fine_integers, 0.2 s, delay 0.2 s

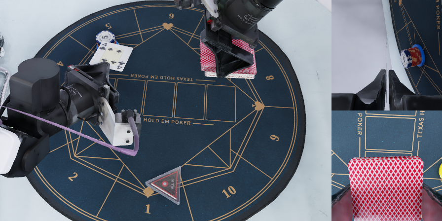R 389 -59 143, -2 56 -83, 100 1 -2, 63. L 369 143 119, 73 -60 -32, -30 14 -94, 0. Camera -127 16 731, 56 2 -83, 4 -100 0
38937,-5892,14270,-18709,-18819,-5519,6268,36894,14252,11936,-10349,19820,-14724,19

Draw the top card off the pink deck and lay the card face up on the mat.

38937,-5892,14270,-18709,-18819,-5519,2224,37033,16099,11361,-11199,20053,-13887,0
